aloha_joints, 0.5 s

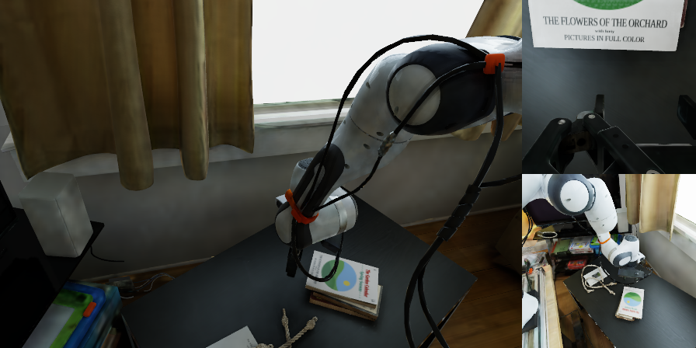R joints 9 68 2 -99 2 167 -46, 558 98 74, -2 2 -100, -80 60 2, 68. Camera 24 450 862, 73 -32 -60, -35 -93 6
[0.148, 1.195, 0.027, -1.731, 0.029, 2.922, -0.802, 0.78]

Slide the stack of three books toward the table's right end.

[0.176, 1.205, 0.002, -1.722, 0.024, 2.935, -0.773, 0.79]
